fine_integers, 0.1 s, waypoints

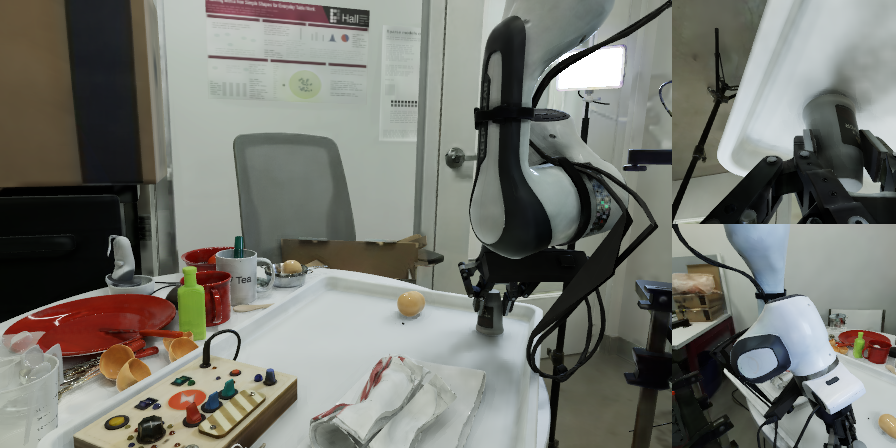R 391 -284 50, 14 -38 -91, 93 36 -1, 39. Camera 351 487 328, 38 -90 -18, -92 -39 1
39063,-28408,4986,15763,22936,-3439,3897

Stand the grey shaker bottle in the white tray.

39827,-29017,4933,15342,22741,-3520,0
